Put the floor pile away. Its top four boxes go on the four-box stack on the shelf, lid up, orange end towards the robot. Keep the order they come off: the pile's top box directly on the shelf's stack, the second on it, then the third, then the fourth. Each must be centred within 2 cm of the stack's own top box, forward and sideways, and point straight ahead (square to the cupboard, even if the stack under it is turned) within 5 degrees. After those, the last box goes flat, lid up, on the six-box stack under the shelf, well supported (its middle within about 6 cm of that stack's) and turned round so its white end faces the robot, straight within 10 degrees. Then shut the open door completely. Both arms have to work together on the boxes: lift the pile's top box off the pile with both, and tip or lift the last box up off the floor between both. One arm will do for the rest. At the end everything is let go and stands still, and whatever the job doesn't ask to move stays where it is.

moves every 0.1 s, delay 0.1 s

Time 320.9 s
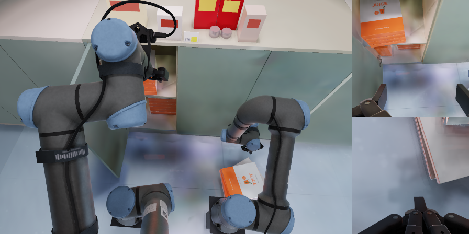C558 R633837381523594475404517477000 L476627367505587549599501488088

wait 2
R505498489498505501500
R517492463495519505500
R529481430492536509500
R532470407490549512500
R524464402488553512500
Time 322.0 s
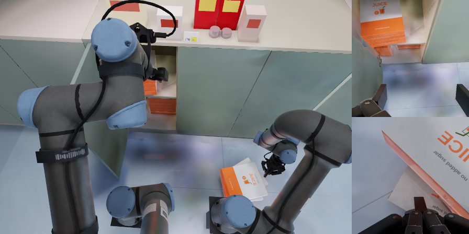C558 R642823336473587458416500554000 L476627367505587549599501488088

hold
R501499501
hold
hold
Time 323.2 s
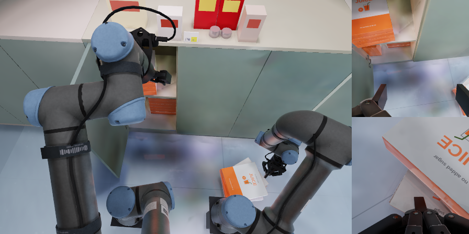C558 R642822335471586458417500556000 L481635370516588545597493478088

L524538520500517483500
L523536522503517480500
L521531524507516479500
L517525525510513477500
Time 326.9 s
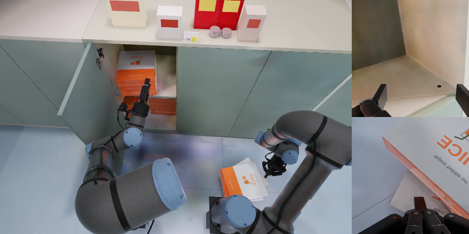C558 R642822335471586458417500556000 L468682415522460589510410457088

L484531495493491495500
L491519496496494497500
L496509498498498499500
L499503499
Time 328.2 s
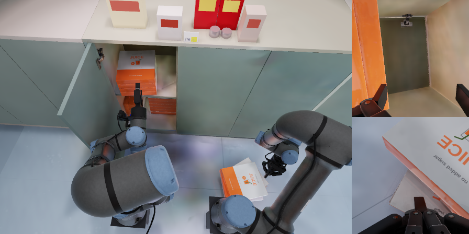C558 R642822335471586458417500556000 L452696420494471595506404471088

L446536526489477491500
L448540521488477492500
L453541515487478494500
L459539509488480496500
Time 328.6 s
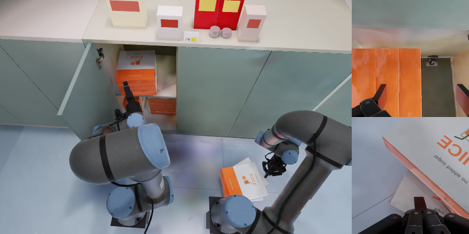C558 R642822335471586458417500556000 L433709430464486592502401486088

L467535505490482497500
L476528502492486498500
L486518501494492499500
L494507500497497500500
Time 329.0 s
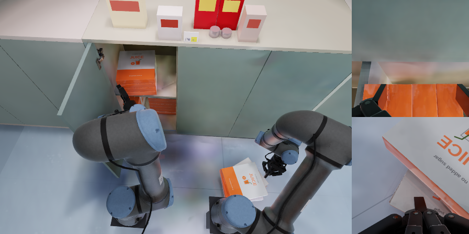C558 R642822335471586458417500556000 L422721432445499584500400499088

L499502500
hold
hold
hold
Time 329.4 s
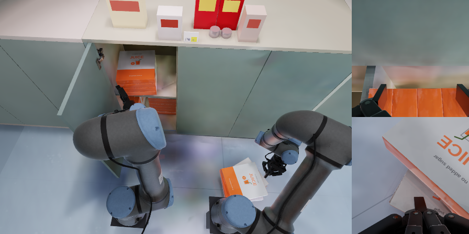C558 R642822335471586458417500556000 L421722432444500583500400500088

L499501506
L498501511
L498501511
L499500507
L499500504
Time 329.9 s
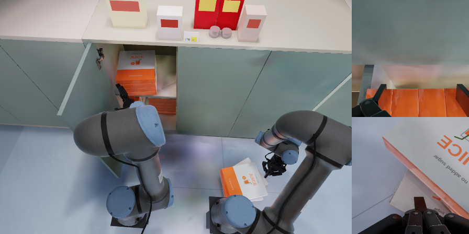C558 R642822335471586458417500556000 L420722435444500583500400500088

L499500505
L500501504
L499500505
L499500504
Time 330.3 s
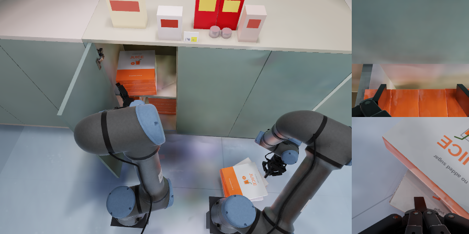C558 R642822335471586458417500556000 L420722437444500583500400500088

L499500503
hold
L499500497
L499500494
L499500491
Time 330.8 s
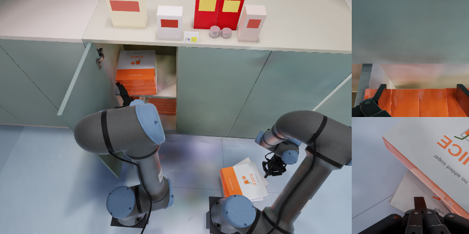C558 R642822335471586458417500556000 L420722437444500583500400500088

L500499492
L500499494
L499495493
L499492490
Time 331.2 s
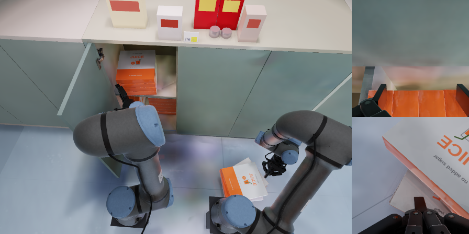C558 R642822335471586458417500556000 L420722434444500583500400500088

L499492491
L500492493500499500482
L500490494500499500482
L500491495500500500484
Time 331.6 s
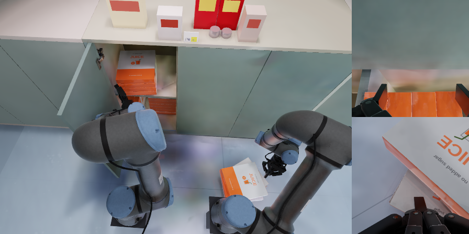C558 R642822335471586458417500556000 L419719432444500583500400500079

L500495498
hold
hold
hold
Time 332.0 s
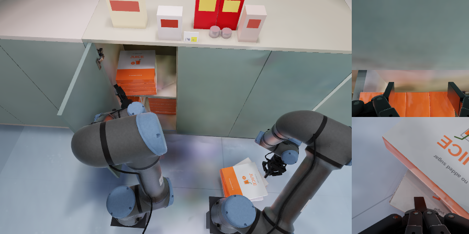C558 R642822335471586458417500556000 L419717431444500583500400500070

L519519501498504500500
L569564499493515498500
L628615483486529497500
L600588482489523497500
L605590460488525498500
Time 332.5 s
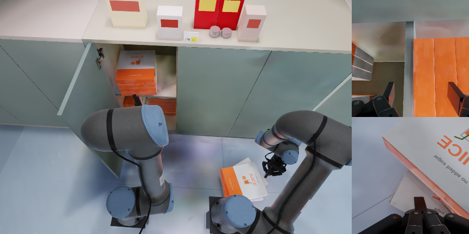C558 R642822335471586458417500556000 L447742427463510592499401511070

L602584444488526498500
L587574449489522498500
L545537466494512499500
L515513487498504500500
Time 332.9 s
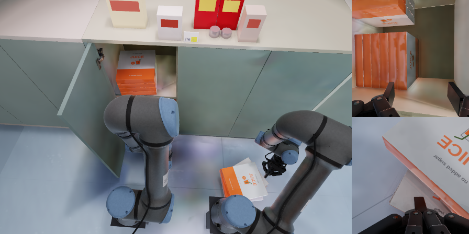C558 R642822335471586458417500556000 L478769410490523597502403524070

L512510489498503500500
hold
hold
hold
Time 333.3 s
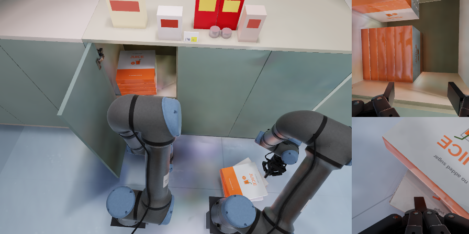C558 R642822335471586458417500556000 L481772406492525596503403525070

hold
L511505498500503500500
L539518489500511499500
L575537472499521499500
L602552450498529498500
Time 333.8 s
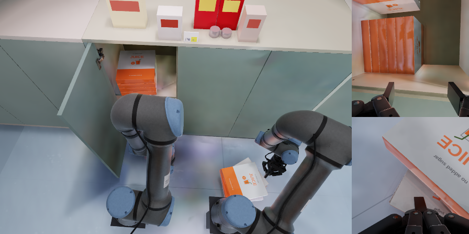C558 R642822335471586458417500556000 L490776404501525597504403525070

L613560427497534498500
L607560411498536498500
L590555404498534499500
L565545412498528499500
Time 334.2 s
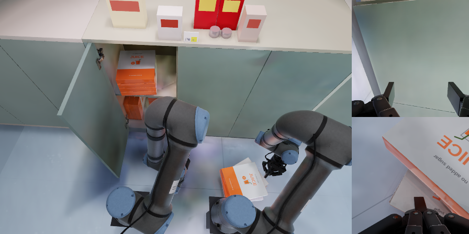C558 R642822335471586458417500556000 L528796376541527587512404524070

L538529439498518500500
L515513472499508500500
L503503493
hold
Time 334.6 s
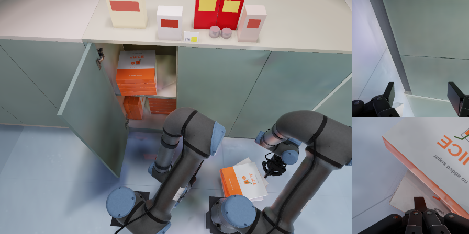C558 R642822335471586458417500556000 L541806356559528576517404522070

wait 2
L512506493501503499500
L542517474505513496500
L574531445509525491500
L585540417511532488500
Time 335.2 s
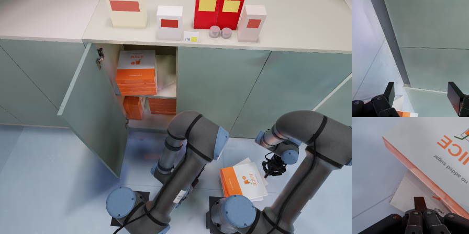C558 R642822335471586458417500556000 L550809350567523571515403517070

L571540407510531488500
L544529427507522492500
L518514463503510496500
L504504490
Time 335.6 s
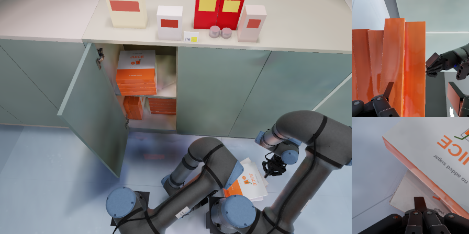C558 R642822335471586458417500556000 L572821321589506546505400503070

L500500500
hold
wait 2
R495502499 L504500502
R489504498 L507501504
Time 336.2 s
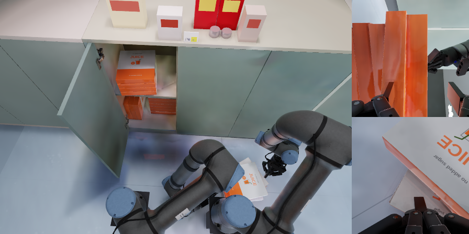C558 R642822335471586458417500556000 L572822319589505545505400502070

R485506497 L509500506
R488505498 L506500504
R488504497 L503499502
R486502497 L501499501
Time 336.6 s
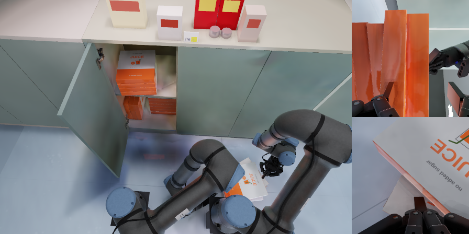C558 R638824335472586459417500556000 L574822321589505545505400502070

R483501496
R483500496 L501500501
R483500497
R484500497
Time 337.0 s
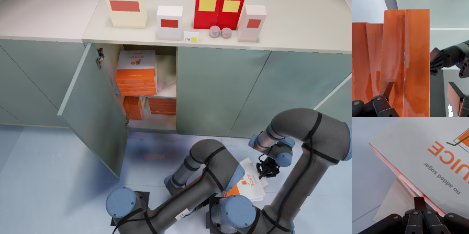C558 R632824333471586458417500556000 L575822321589505545505400502070

R488500498
R490499498 L500500500
R490500498
R488500498 L501500500
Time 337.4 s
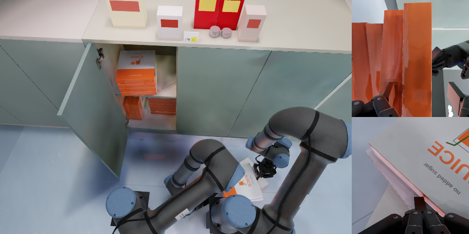C558 R628824332472586458417500556000 L575822321589505545504400502070

R489500498
R490499498
R491499498
R492500499
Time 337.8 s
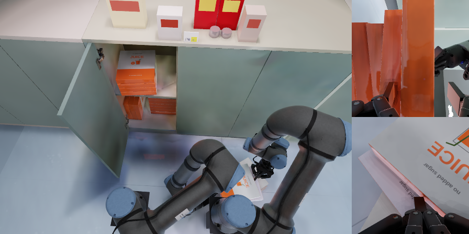C558 R624824332472586458417500556000 L575822321589505545505400502070

R492500499
R493500499
R493500499
R495500499
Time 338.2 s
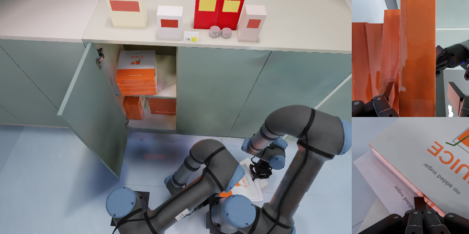C558 R622824331472586458417500556000 L575822321589505545505400502070

R495500499
R495500499
R495500500
R496500500
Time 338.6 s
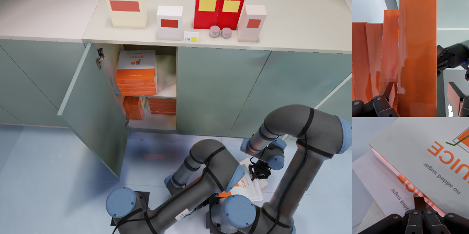C558 R620824331472586458417500556000 L575822321589505545505400502070

R499500500
R501500501
R502500501
R503500501
